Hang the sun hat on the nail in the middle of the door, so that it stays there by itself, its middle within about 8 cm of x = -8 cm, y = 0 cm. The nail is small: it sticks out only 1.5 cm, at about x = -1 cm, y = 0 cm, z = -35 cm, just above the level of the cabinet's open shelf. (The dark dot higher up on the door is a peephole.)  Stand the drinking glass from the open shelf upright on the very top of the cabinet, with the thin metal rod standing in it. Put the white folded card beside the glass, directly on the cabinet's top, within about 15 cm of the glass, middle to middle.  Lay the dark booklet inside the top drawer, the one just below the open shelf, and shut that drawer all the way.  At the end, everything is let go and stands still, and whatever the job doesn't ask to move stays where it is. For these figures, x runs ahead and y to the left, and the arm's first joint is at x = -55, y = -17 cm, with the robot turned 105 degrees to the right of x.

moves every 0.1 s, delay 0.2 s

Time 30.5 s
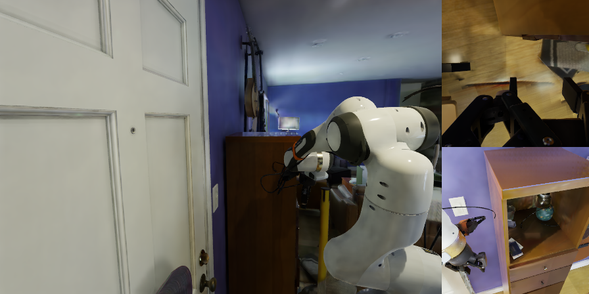C507 R601610509500597524546479586054e592514379

R541508540502505504500
R535508535502504503500
R535508535501504504500
R535509536501504506500
R539508539501505507500
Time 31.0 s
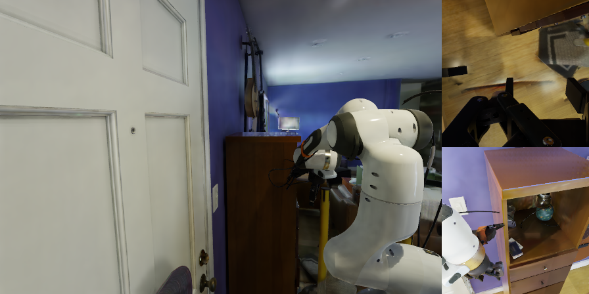C507 R614611518497597524553481583061e597514389

R534508533501504506500
R535509533500503507509
R535509534500503508509
R538508537500503509506
R533508532500502507500
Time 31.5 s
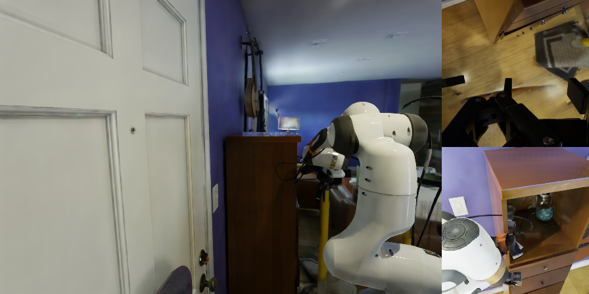C507 R626612527491596527560484579067e603516399

R534509534501502509506
R534510537502502510506
R537509540502502512500
R533509534501501510500
R531509539502500513507
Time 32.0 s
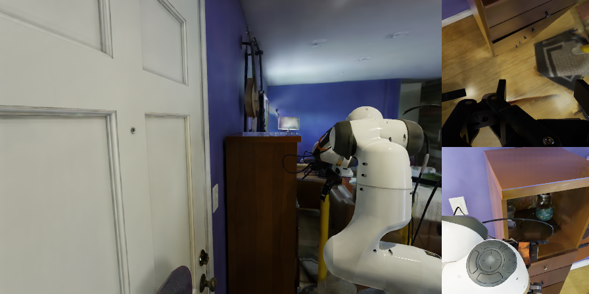C507 R637612536482594529564489576076e609521409

R529509544504499517507
R525509541504498516500
R518509543505496518500
R509509544506494521500
R493507544508491523500
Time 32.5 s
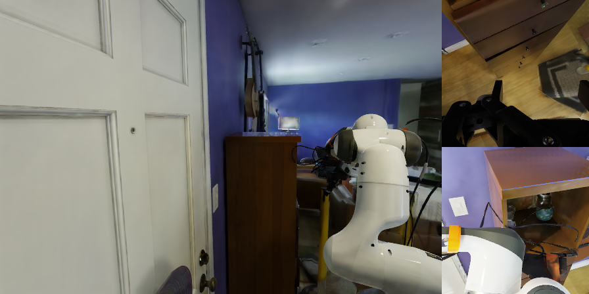C507 R645611547465588533565498576083e619529420

R483506542509490523500
R474507537509489521500
R468507531508489519500
R470506526507491516500
R469506521506491514500
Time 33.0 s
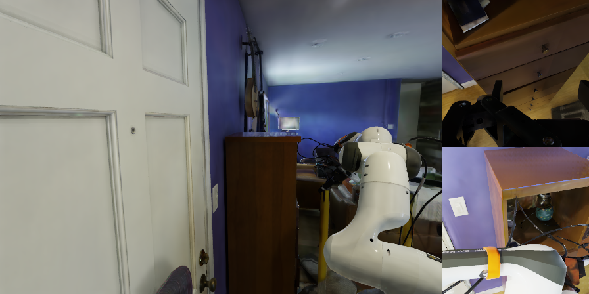C507 R635610560436569534552506585083e628541430

R468506518506492513500
R466506516505492513500
R476508513504494510500
R475509513503494509500
R472509513503494509500
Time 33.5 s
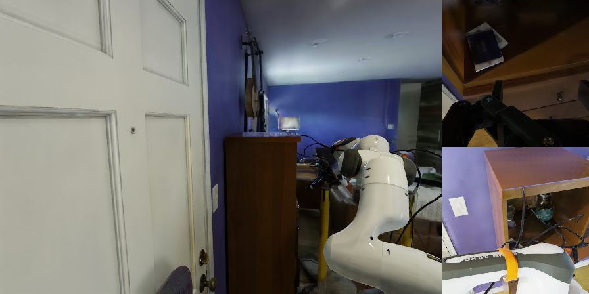C507 R620608565423556530541507591083e630548435

R466509514504494509500
R473510513503495507500
R471511512503495507500
R469511512502495507500
R465511513503494508500
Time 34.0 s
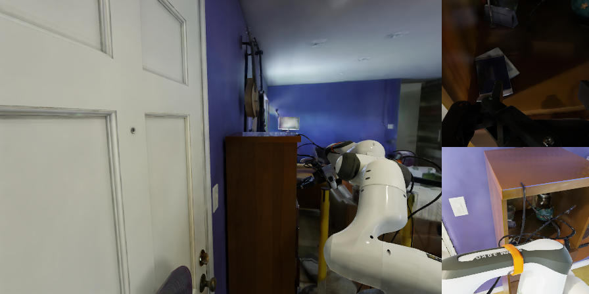C507 R605607568414545525530505595083e629553439

R473512512502496506500
R472512513502496506500
R470512514502496506500
R467511514502495507500
R473512514501497505500
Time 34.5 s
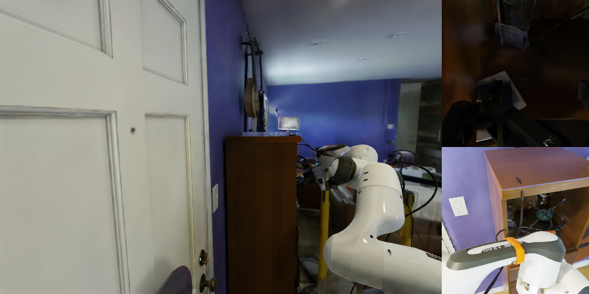C507 R591606570410538519522502598083e627558443

R477513515500498504500
R483513515500499504500
R486512514500499504500
R490512513500500503500
R493513512
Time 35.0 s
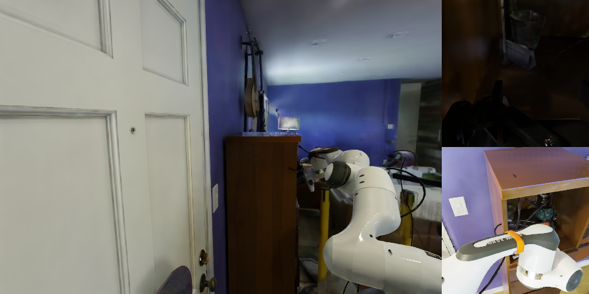C507 R577606573406532514514500599083e623563448

R496513511499501502500
R497512511e497523509
R498512511498501502500
R498513510
R499514510498501501500
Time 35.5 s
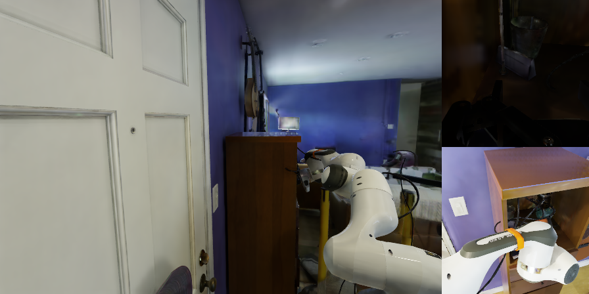C507 R572606575405530512512498599083e621567450

R501515509497501501500
R503514508497502501500
R506514507497502500500
R508514506496503500500
R508514506496503500500
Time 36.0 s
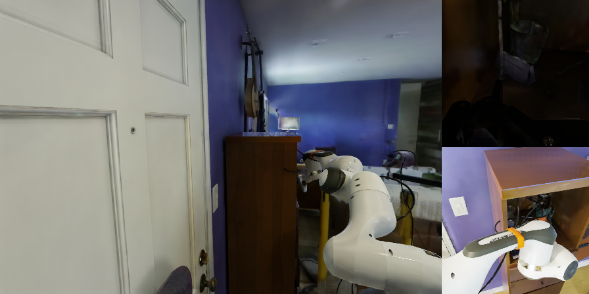C507 R569606576405529511511497599083e620570451

R508514506496503500500
R507513505496502500500
R506510504497502499500
R504506503
R502501501
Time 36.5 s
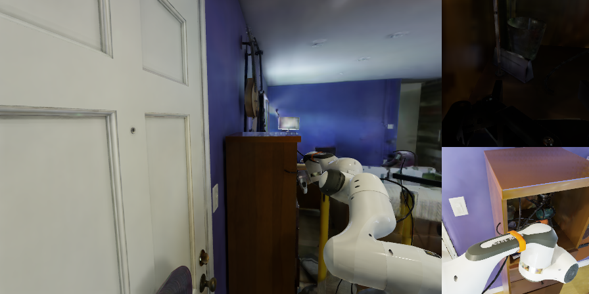C507 R571609577405528512512499599083e620572452

hold
hold
hold
hold
hold
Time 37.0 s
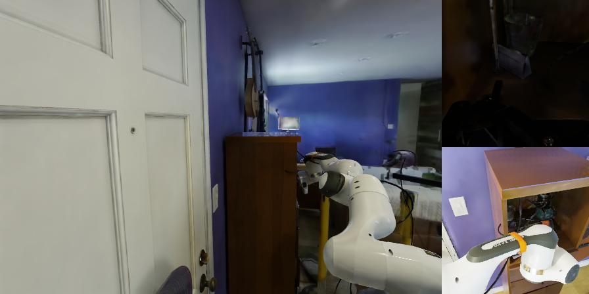C507 R571609578405529512513501599083e620574452

hold
R491490494499497504490
R481479488497494508490
R474469483495491511479
R471464481494490513486
R471462482494490515474
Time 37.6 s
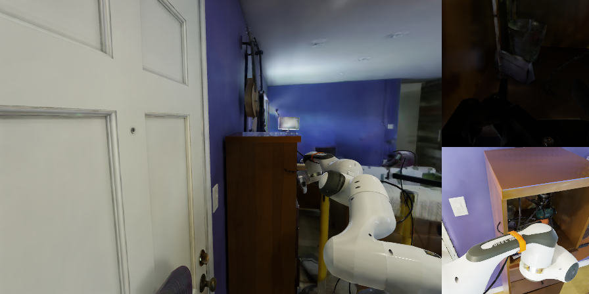C507 R568606576404526509510502599072e620574452

R471462483494490516484
R479474489496493513486
R488485495498495509494
R495492499499497506500
R498494500499498505500
